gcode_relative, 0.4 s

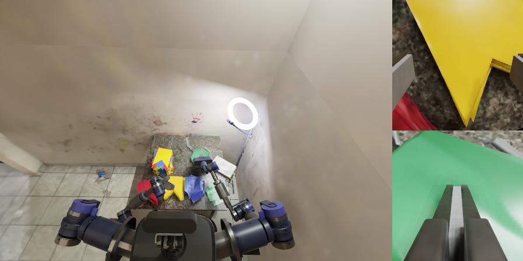R 657 -128 52, 76 9 -64, 13 -99 2, 0. L 356 133 132, 29 -11 -95, -44 -90 -3, 68. Camera -96 -66 1356, 63 -1 -78, 1 -100 2

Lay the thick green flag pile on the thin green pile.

T1 G91 G1 X-17.9 Y13.0 Z-0.8
T2 G91 G1 X0.0 Y0.0 Z0.0 A0.0 B0.0 C0.0 S67.3
